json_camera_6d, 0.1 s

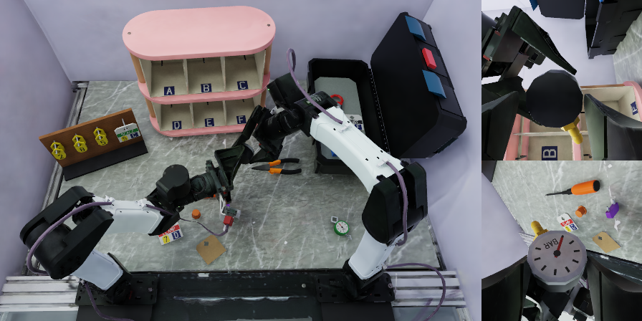R 10 -25 895, -58 26 77, 72 61 33, 54. L -1 -7 883, 91 -34 24, -7 44 90, 65. Camera 961, 2 -52 -85
{"right": {"position": [0.010, -0.025, 0.895], "rotation": [0.383, -0.749, 0.540, 0.719, 0.609, 0.334], "gripper": 0.054}, "left": {"position": [-0.001, -0.007, 0.883], "rotation": [0.410, 0.833, -0.370, -0.075, 0.435, 0.897], "gripper": 0.065}}

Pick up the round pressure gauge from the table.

{"right": {"position": [0.012, -0.028, 0.898], "rotation": [0.400, -0.753, 0.522, 0.729, 0.607, 0.317], "gripper": 0.013}, "left": {"position": [-0.022, 0.014, 0.885], "rotation": [0.385, 0.836, -0.391, -0.100, 0.459, 0.883], "gripper": 0.065}}
